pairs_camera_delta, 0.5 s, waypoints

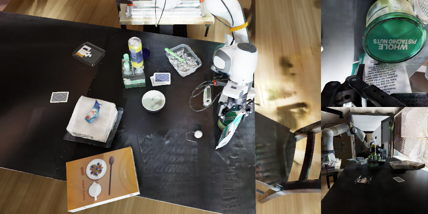R 328 64 932, 5 82 57, 100 -9 3, 88. Camera 950, 0 -46 -89

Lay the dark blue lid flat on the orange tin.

position x=-108 y=-117 z=+43 rotation rx=+1.1 ry=-0.4 rz=+0.4
